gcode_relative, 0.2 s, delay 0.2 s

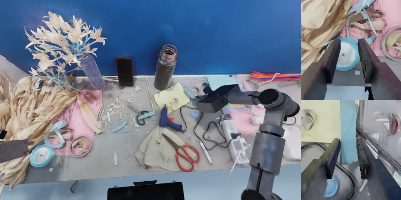R 580 -262 58, 44 25 -86, 50 -87 1, 20. L 391 411 138, 29 1 -96, 2 -100 -1, 21. Camera 306 22 622, 43 -8 -90, -7 -100 6

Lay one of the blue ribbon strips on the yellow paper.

T1 G91 G1 X3.1 Y3.5 Z-3.1 A0.0 B0.1 C0.1 S0.0
T2 G91 G1 X0.0 Y0.0 Z0.0 A0.0 B0.0 C0.0 S20.0
